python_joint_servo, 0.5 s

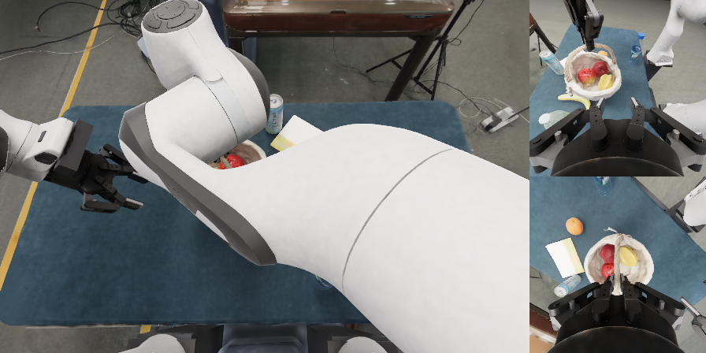R joints 11 -2 26 -118 0 117 134, 431 87 306, 1 0 -100, -62 78 -1, 12. L joints -4 -25 25 -146 -27 103 70, 349 250 296, -7 -65 -76, -99 -2 11, 50. Camera 131 -24 854, 41 2 -91, 1 -100 -2
right.servo_j([0.199, -0.027, 0.458, -2.059, 0.007, 2.049, 2.341])
right.gripper.move(0.012)
left.servo_j([-0.074, -0.443, 0.442, -2.548, -0.471, 1.806, 1.214])
left.gripper.move(0.050)

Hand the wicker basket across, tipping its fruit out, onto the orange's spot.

right.servo_j([0.189, 0.014, 0.456, -1.974, -0.009, 1.985, 2.484])
right.gripper.move(0.000)
left.servo_j([-0.130, -0.474, 0.372, -2.634, -0.579, 1.908, 1.179])
